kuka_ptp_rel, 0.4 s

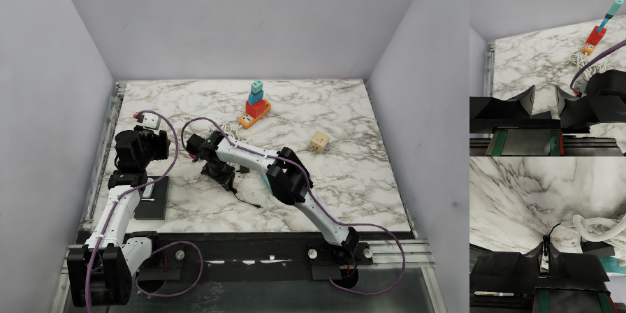R joints 56 142 122 -71 1 3, 245 63 14, -1 -2 -100, 79 -61 1, 12. L joints 1 58 33 4 15 5, 339 276 183, 91 -22 -34, -24 -97 0, 45. Camera -168 41 960, 49 -1 -87, -1 -100 0

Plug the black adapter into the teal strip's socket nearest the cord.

R: PTP_REL {A1 -0.52, A2 -1.16, A3 -2.12, A4 1.14, A5 -0.14, A6 3.46}
R: GRIP(0.0)
L: GRIP(44.9)
